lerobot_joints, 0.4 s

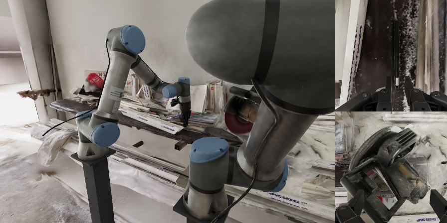R joints -73 -54 -112 -76 82 15, 377 -374 431, 49 0 -87, -2 -100 -2, 88. L joints -103 -113 -110 -41 92 -105, 541 53 50, 12 1 -99, 99 1 12, 20. Camera -496 -484 501, 80 53 -29, 55 -84 0
{"right_j1.pos": -73.4, "right_j2.pos": -54.0, "right_j3.pos": -111.8, "right_j4.pos": -75.8, "right_j5.pos": 82.2, "right_j6.pos": 15.3, "right_grip.pos": 100, "left_j1.pos": -103.3, "left_j2.pos": -112.9, "left_j3.pos": -109.7, "left_j4.pos": -40.7, "left_j5.pos": 92.1, "left_j6.pos": -104.7, "left_grip.pos": 23}

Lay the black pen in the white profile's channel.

{"right_j1.pos": -73.4, "right_j2.pos": -54.0, "right_j3.pos": -111.8, "right_j4.pos": -75.8, "right_j5.pos": 82.2, "right_j6.pos": 15.3, "right_grip.pos": 100, "left_j1.pos": -103.3, "left_j2.pos": -113.5, "left_j3.pos": -109.9, "left_j4.pos": -40.0, "left_j5.pos": 92.1, "left_j6.pos": -104.7, "left_grip.pos": 23}
